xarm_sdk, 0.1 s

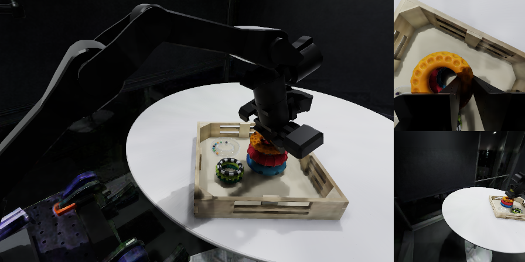R 542 -157 78, 35 -13 -93, -31 -95 1, 13. Camera 132 -323 367, 58 62 -52, 73 -68 -1
arm.set_servo_cartesian([541.6, -157.1, 78.4, 179.3, -21.9, -17.9])
arm.set_gripper_position(125)

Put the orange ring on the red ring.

arm.set_servo_cartesian([542.4, -157.4, 72.6, 179.3, -22.0, -18.0])
arm.set_gripper_position(97)
